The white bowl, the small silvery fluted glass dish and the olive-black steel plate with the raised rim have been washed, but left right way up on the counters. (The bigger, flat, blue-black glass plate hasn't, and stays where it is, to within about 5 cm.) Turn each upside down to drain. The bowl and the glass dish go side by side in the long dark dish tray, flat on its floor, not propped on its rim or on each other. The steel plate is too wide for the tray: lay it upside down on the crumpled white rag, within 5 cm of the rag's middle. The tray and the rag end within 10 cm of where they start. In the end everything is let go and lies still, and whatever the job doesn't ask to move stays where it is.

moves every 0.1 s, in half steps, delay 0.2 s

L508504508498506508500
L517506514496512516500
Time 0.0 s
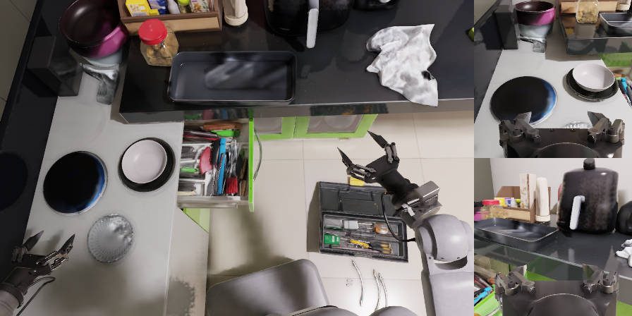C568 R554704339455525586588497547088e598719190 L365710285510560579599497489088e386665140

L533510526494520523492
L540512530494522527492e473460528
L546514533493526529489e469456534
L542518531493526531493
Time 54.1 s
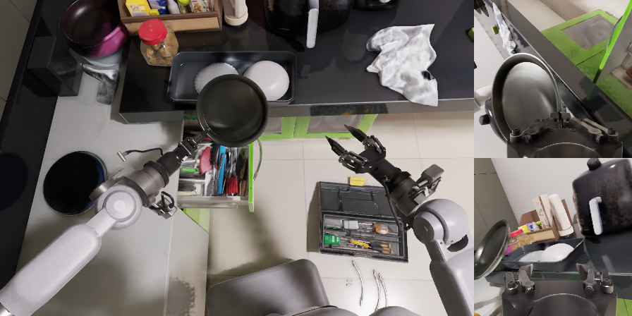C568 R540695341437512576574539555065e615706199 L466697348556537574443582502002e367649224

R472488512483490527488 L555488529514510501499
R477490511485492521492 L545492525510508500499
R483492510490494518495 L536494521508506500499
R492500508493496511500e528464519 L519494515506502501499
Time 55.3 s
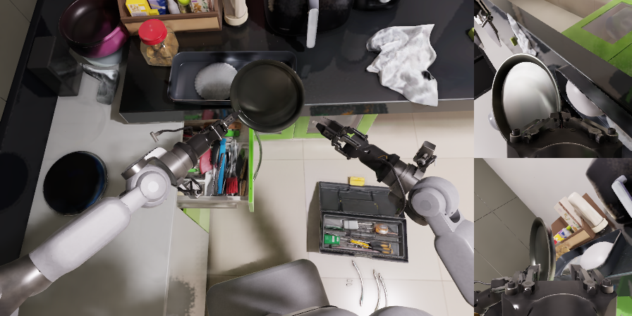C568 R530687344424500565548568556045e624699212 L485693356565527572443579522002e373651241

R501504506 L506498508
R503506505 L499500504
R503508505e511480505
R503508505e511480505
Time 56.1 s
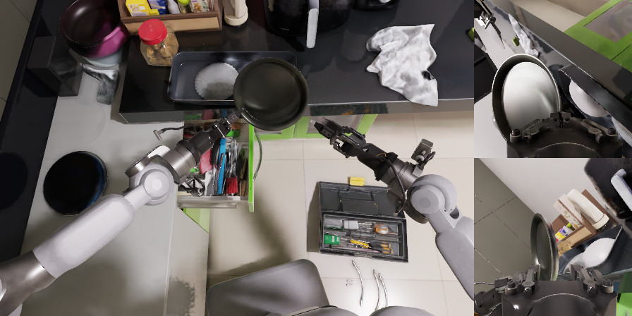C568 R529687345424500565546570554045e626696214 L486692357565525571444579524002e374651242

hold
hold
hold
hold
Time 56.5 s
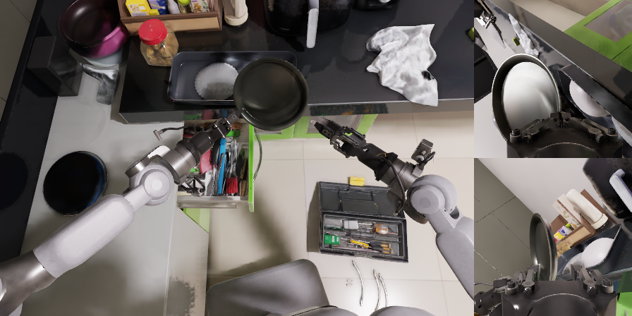C568 R529688345424500565546570554045e626695215 L486692357565525571444579524002e374651242

R480496516501498496500
R462494530501498494500
R452494536501498494500
R457500533
R472500522
R477502517
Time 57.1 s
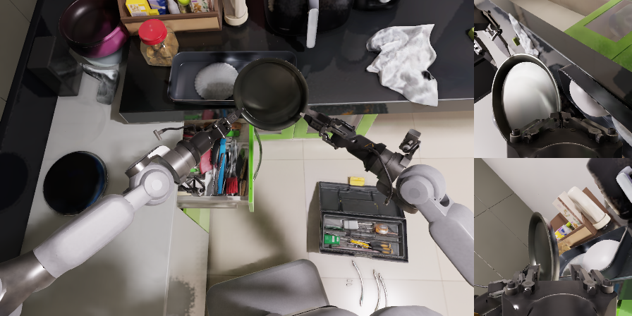C568 R521686351423503564548568555045e628692226 L486692357565525571444579524002e374651242

R477502519
R477502517
R484502515
R489502510
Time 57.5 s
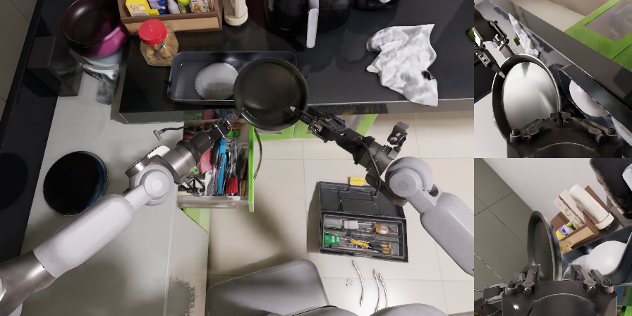C568 R517687354423503564548568555045e629691232 L486692357565525571444579524002e374651242

R490500508
R490502508
R489502510
R489502510
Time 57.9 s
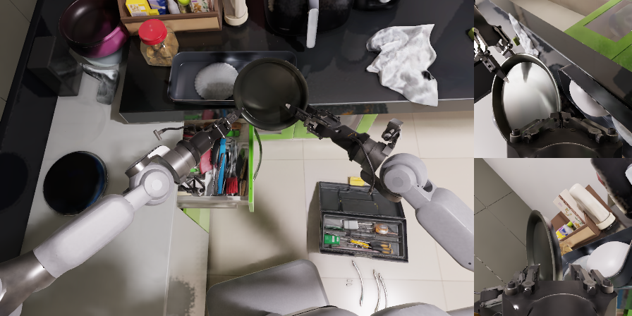C568 R515687357423503564548568555045e628691236 L486692357565525571444579524002e374651242

R490500508
R495500505500500498460
R500502502500500498460
R500502500500500500466
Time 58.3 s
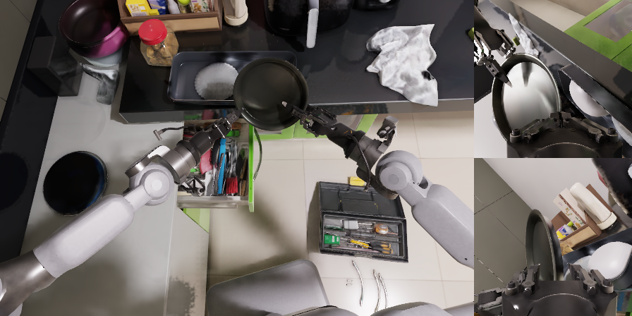C568 R513687358423503564548568555034e628691239 L486692357565525571444579524002e374651242

R499500498500498500485
R500502500500500500487
R500502500500500500487
R500502500500500500487
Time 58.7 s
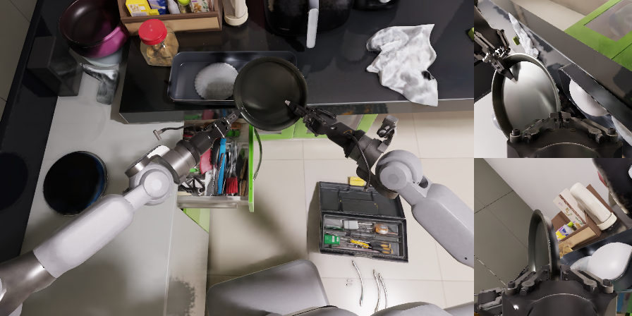C568 R513687358423503564548568555014e628691239 L486692358565525572444579523002e374651242

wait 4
L502500500500500500524
L502500500500500500524
L500500500500500500520
R498494500 L498502500500500500506
R498494500
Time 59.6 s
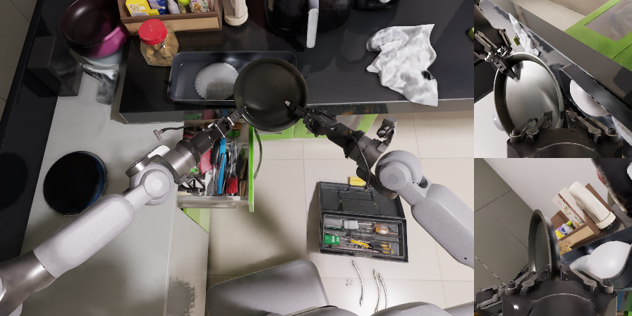C568 R513688358423503564549568555014e628691239 L486692358565525572444579524025e374651242

R498494500
hold
L483496484
L469488466
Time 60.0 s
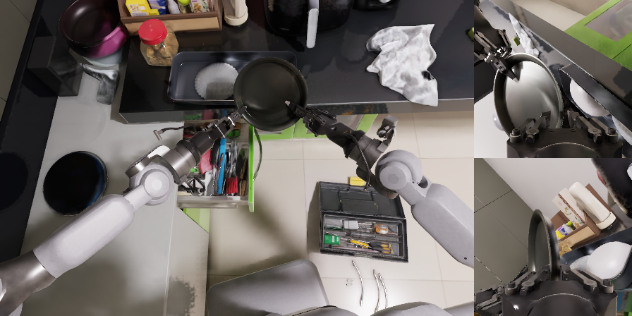C568 R513687358423503564549568555014e628691239 L486692358565525572444579524026e374651241

R515500499506502493490 L461484458
R529500499513506487490 L465482455
R547500501520510478490 L464484454
R554500498523510473490 L464482454
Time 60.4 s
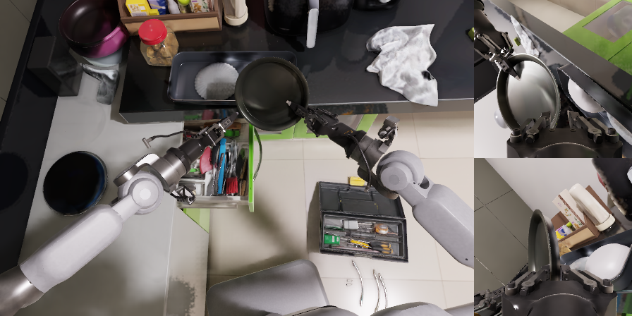C568 R516687358425504566553563557014e629690237 L479690350565525572444579523026e370650232

R558494506525512471490 L463482456
R555492511523512471490 L465482457
R556488515523512471490 L463484456
R556486517521510470490 L463484456
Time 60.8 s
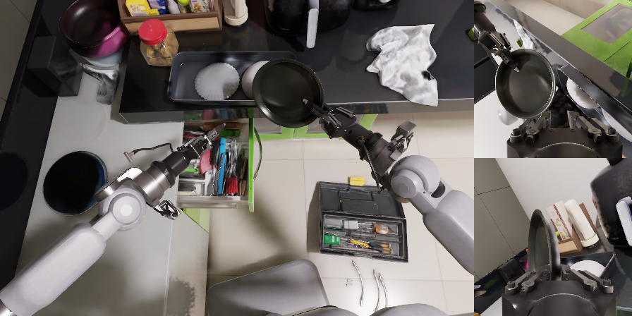C568 R526687359431506572567543561014e631687231 L472687343565525572444579523026e366649221

R555488519521510470490 L479488475
R557486520522512468490 L494494492
R559490520520512468490
R559488520518512467490
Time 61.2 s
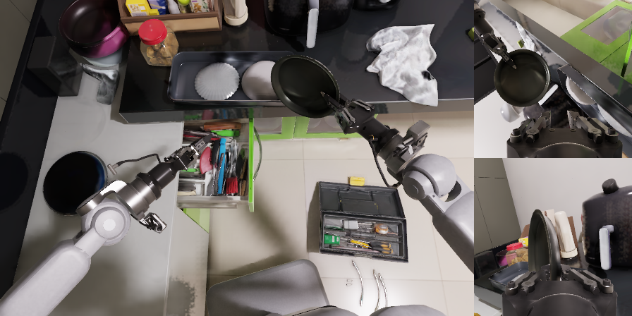C568 R538684363439509579579513560014e631685226 L467685336565525572444579523026e364649211

R558488522518510467490
R560488523518510467490
R560488523516510467490
R558488522515510464490
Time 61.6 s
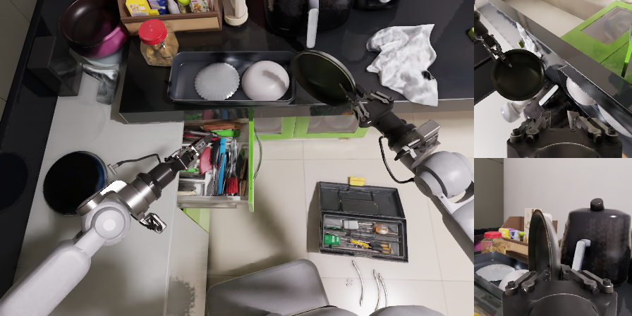C568 R548681367446511584583489555014e632684224 L467685336565525572444579524026e364649211

R558488522515510464490
R558488522515510464490
R562492525513510464490
R563492527513510464490
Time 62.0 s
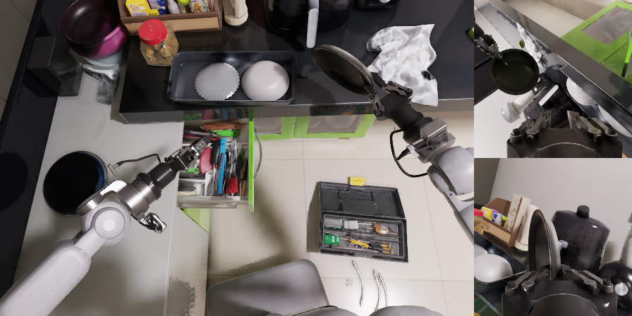C568 R561678371457514589579459545014e633681223 L467685336565525571444579524026e364649211

R564498532511508463490
R563504536509508463490
R565504538508508465490
R565506536508508465490
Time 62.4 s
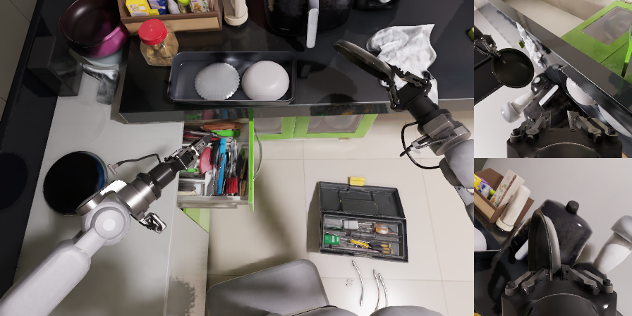C568 R574678377466517593568436537014e634677224 L467685336565525572444579524026e364649211

R567506537508508465490
R565506538506508465490
R563506540505508462490
R561506539505508462490
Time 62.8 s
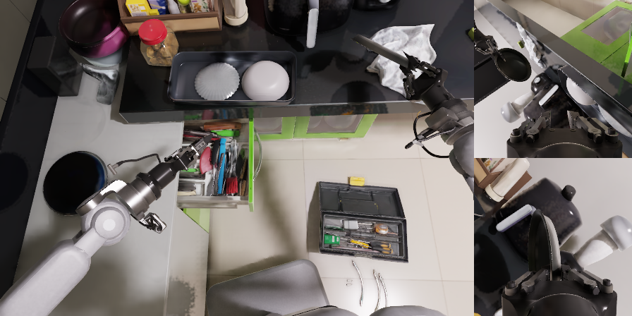C568 R586679384475519595551419529014e635673227 L467685336565525572444579524026e364649211

R550512541505508462490
R541516543503508462490
R521514525502504476490
R519512523501504480490
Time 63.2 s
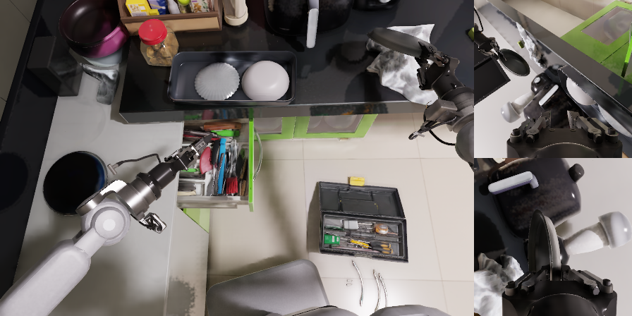C568 R595681392486521597528407525014e635667232 L467685336565525572444579524026e364649211

R523514526500504475490
R522512528500504475490
R517508516501502486490
R511508513501502488490
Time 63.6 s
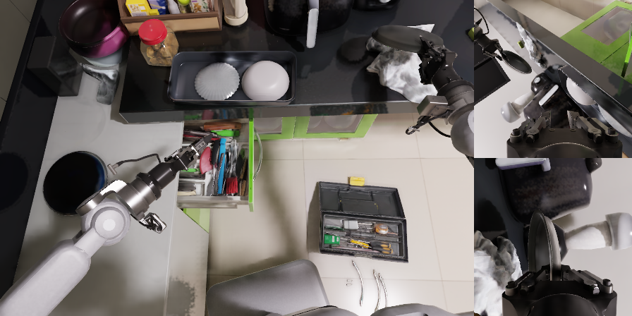C568 R599683397491523597513404524014e635663237 L467685336565525572444579524026e364649211

R513508515499502487490
R510506517499502487490
R513506513501502488490
R511506513501502488490
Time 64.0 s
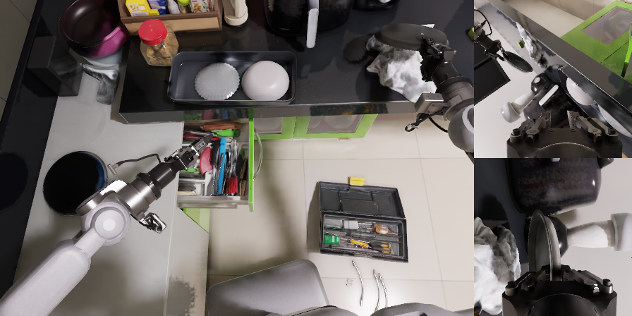C568 R601684399494524597506403524014e635661240 L467685336565525572444579524026e364649211

R511506513499504487490
R509504512500502490490
R506504508
R507504504
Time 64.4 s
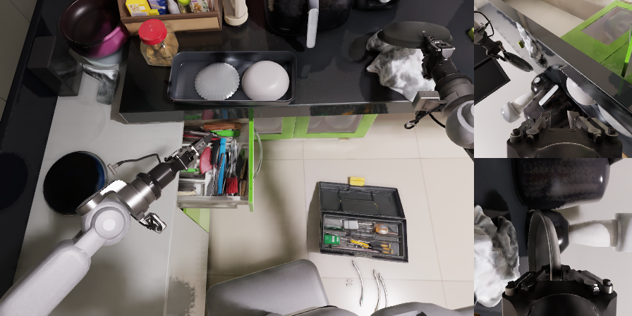C568 R602685401496524597499403524014e635659242 L467685336565525572444579524026e364649211

hold
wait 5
R501522504
R500544510499498504490
R501550506
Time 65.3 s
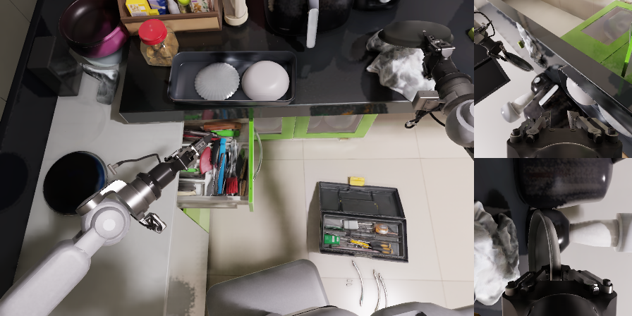C568 R603686402497523597498403523014e635658244 L467685336565525572444579524026e364649211

R505536503
R502512500498500500514
R500500498498500500509
R500498492494500501511
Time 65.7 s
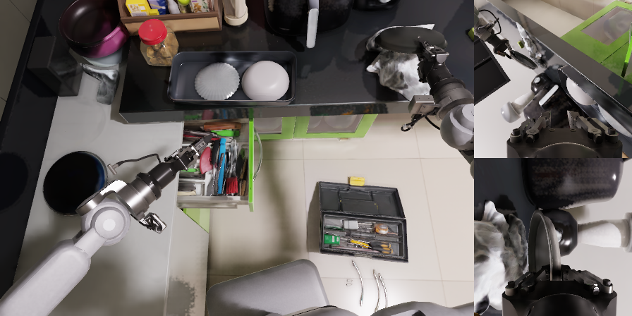C568 R603694403496525597499403525014e634657245 L467685336565525572444579524026e364649211

R502512484489502502505
R501518480485502501509
R497524477482502500507
R499522479482502500511
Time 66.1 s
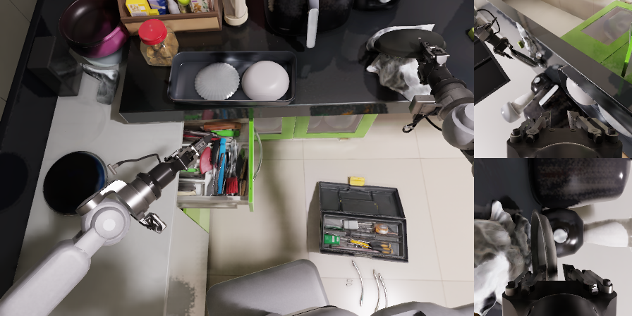C568 R603697401496532595499405532027e634657244 L467685336565525572444579524026e364649211

R496522481482502500508
R500524484482502500511
R497522485484502500508
R498514491490502500505
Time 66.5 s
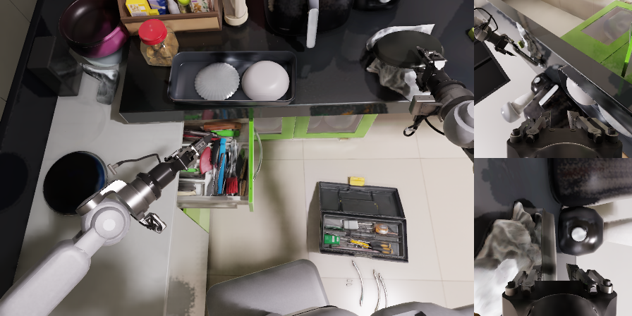C568 R603702396498545589499411545040e634658244 L467685336565525572444579524026e364649211

R499512494492502500506
R499514494490500500505
R499512496489500502500
R500508498494502501500
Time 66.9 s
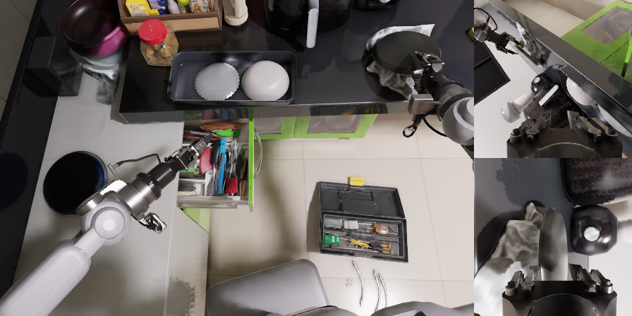C568 R603706395499552586499414552048e634657245 L467685336565525572444579524026e364649211

R501508496494502501500
R499514494492500500500
R499514496492500500500
R500506498
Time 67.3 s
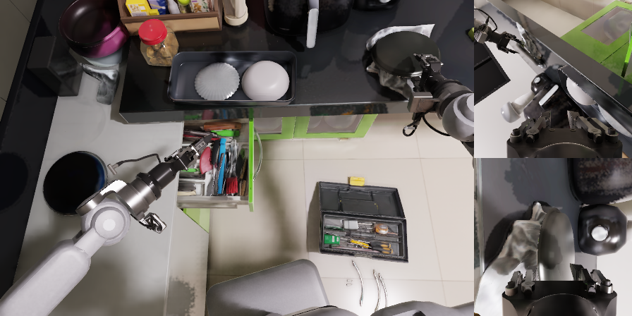C568 R603708394500555583500417555049e634656246 L467685336565525572444579524026e364649211

hold
hold
hold
R499502485
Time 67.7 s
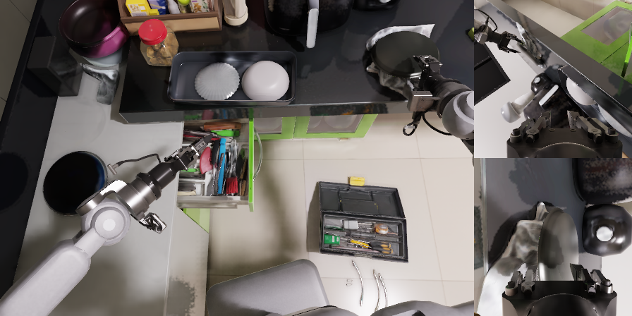C568 R603709394500557582499418557049e634656246 L467685336565525572444579524026e364649211

R500500473
R498498467
R495496468
R495496468
R495496468
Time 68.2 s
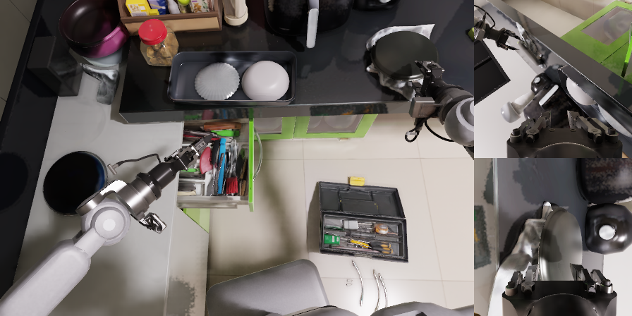C568 R603709388500558582499418558049e635660241 L467685336565525572444579524026e364649211

R496486464
R495476462
R496460450
R494454437
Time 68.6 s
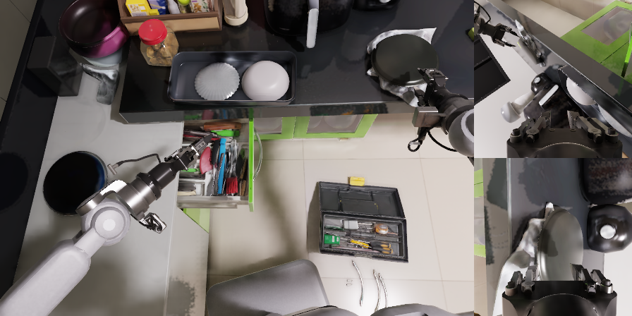C568 R604707382500558582499418558049e635664235 L467685336565525572444579524026e364649211

R493448435
R491450434
R493468461
R495488486
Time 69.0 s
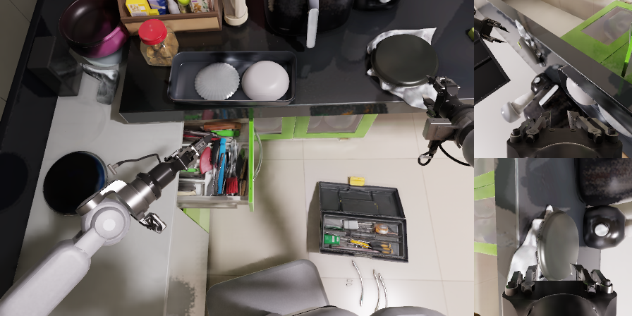C568 R604697368500558581500419558049e635672225 L467685336565525572444579524026e364649211

R497500497
hold
hold
hold
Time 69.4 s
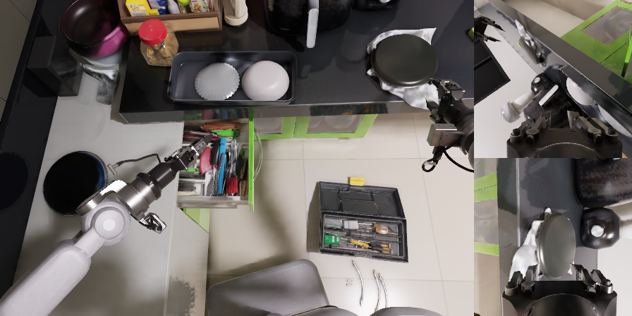C568 R603696367500557582500418557049e635674222 L467685336565525572444579524026e364649211

hold
hold
hold
hold
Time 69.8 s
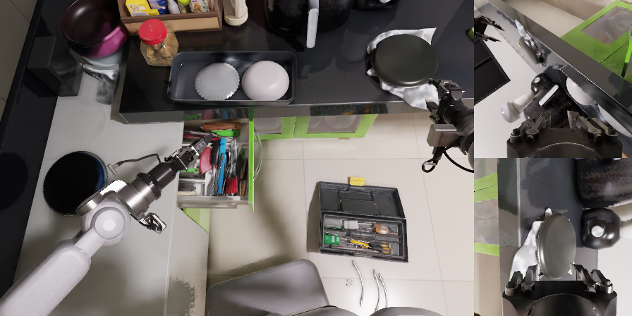C568 R603696367500558582500418558049e635674222 L467685336565525572444579524026e364649211

hold
hold
hold
hold
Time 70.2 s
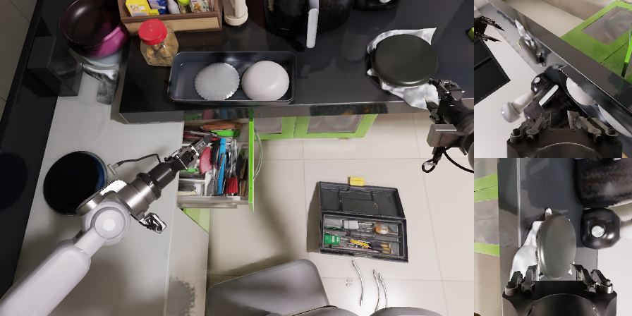C568 R603696367500558582500418558049e635674222 L467685336565525572444579524026e364649211

hold
hold
hold
hold
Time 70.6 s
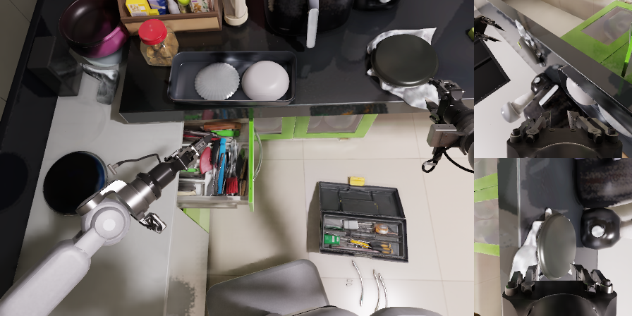C568 R603696367500558582500418558049e635674222 L467685336565525572444579524026e364649211

done
